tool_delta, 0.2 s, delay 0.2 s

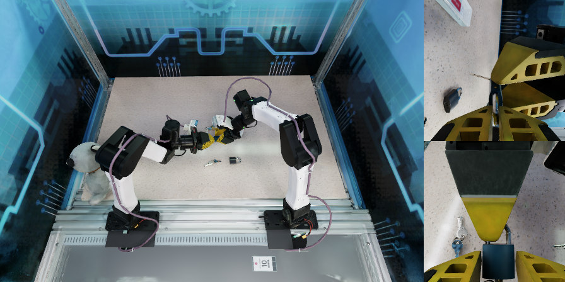R 22 843 511, -72 67 -18, -22 2 97, 25. L -7 843 496, 96 22 20, 21 -97 7, 4. Camera 946, -1 86 51, 100 1 0

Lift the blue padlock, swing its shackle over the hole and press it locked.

R496500500499499501515 L501499500500500499496
